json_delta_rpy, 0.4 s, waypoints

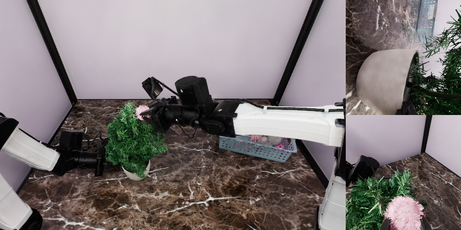R 285 88 285, 45 83 -31, 88 -48 0, 31. L 258 194 71, 19 -92 -33, 9 -32 94, 0. Camera -179 0 668, 76 1 -65, 1 -100 -1

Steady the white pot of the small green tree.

{"right": {"position": {"x": 1.3, "y": 7.5, "z": -25.3}, "rotation": {"roll": -1.2, "pitch": 0.3, "yaw": 0.5}, "grip": 0.32}, "left": {"position": {"x": -3.1, "y": 3.6, "z": -13.5}, "rotation": {"roll": 2.1, "pitch": 3.1, "yaw": 1.6}, "grip": 0.01}}
